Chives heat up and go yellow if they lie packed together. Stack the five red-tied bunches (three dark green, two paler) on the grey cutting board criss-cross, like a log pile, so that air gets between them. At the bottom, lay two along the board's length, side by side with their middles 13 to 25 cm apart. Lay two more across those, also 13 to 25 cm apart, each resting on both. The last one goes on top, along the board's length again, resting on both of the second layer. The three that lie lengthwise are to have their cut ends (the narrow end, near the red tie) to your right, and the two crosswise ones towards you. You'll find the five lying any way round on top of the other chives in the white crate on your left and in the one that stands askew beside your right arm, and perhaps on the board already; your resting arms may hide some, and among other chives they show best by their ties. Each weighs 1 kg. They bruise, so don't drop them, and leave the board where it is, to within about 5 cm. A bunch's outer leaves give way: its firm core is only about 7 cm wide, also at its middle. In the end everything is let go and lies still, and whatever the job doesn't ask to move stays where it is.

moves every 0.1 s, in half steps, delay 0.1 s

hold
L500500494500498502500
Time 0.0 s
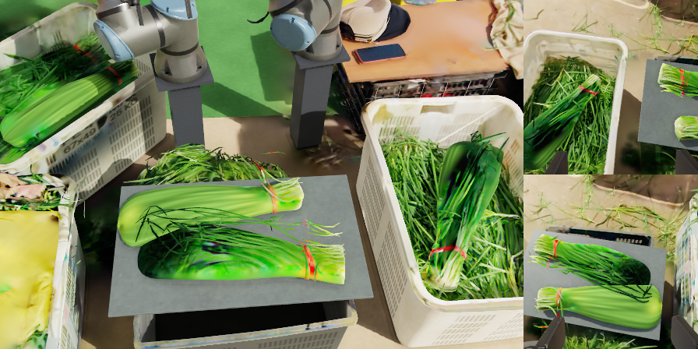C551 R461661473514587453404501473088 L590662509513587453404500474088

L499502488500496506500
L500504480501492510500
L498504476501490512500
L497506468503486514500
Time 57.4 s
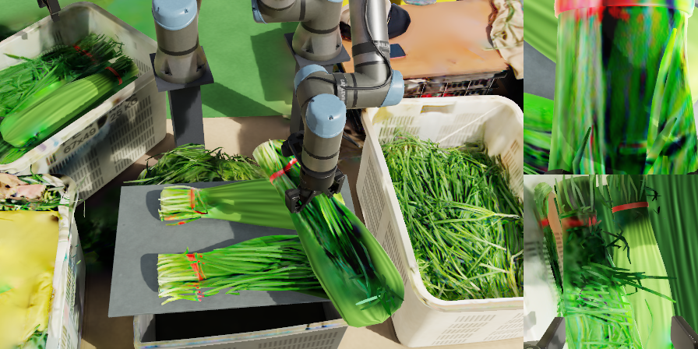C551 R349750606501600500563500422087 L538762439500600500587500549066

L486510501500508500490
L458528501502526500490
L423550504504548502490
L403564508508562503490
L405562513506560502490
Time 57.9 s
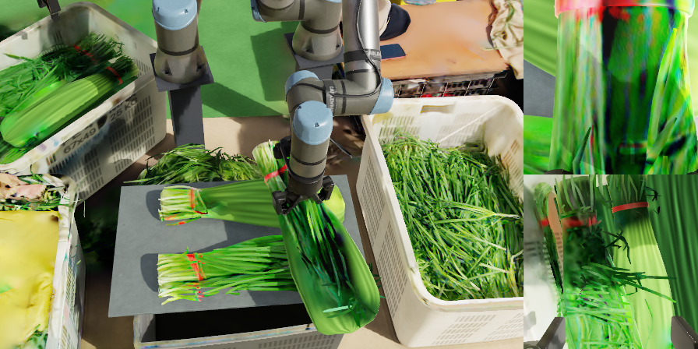C551 R349750606501600500563500422087 L527769440499600502596500527066

L431546511504544500490
L465524505502520500490
L490508501
hold
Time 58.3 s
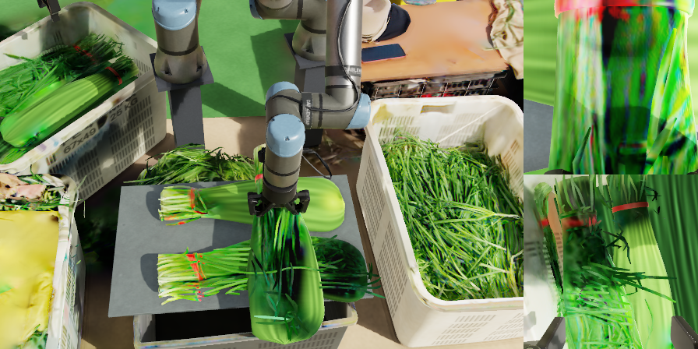C551 R349750606501600500563500422087 L519775441500600504600500508066

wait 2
L500504502
L500508502
L500508502
L500508500
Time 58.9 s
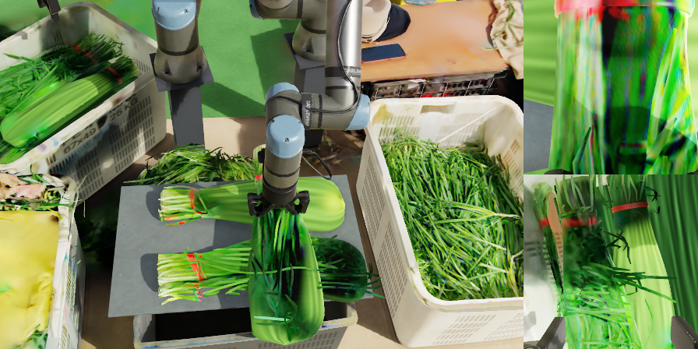C551 R349750606501600500563500422087 L519776441500600504600500508066

L500508500
L500508500
L500506500
L500506500
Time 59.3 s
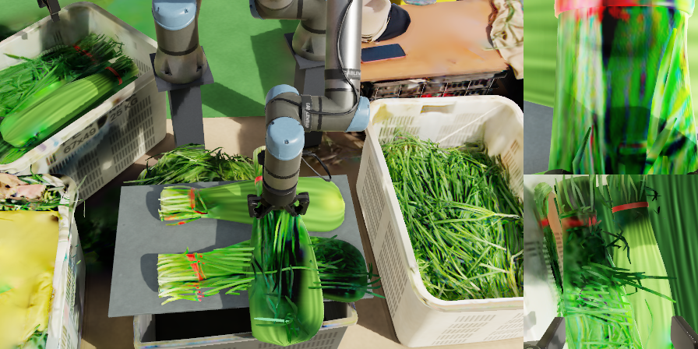C551 R349750606501600500563500422087 L519777441500600504600500508066

L500508500
L500506500
L500506500
L500506500
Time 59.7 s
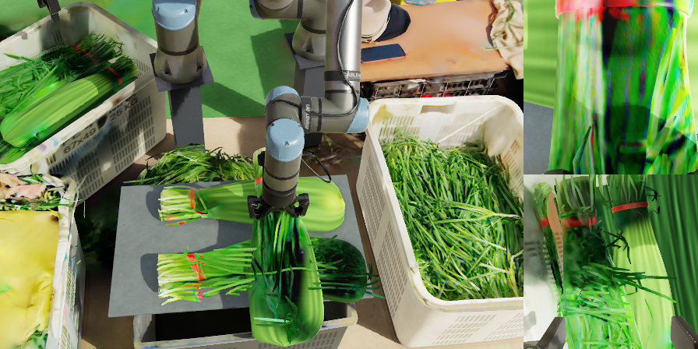C551 R349750606501600500563500422087 L519778441500600504600500508066

L500506500
L500506500
L500504502
L500506502
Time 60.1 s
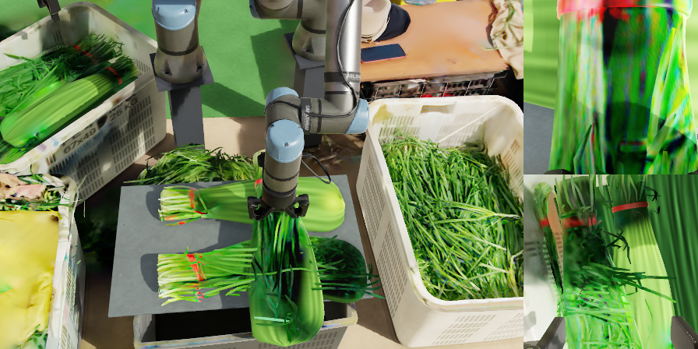C551 R349750606501600500563500422087 L518779441500600504600500508067

L502506502
L500506500
L500506500
L500506500
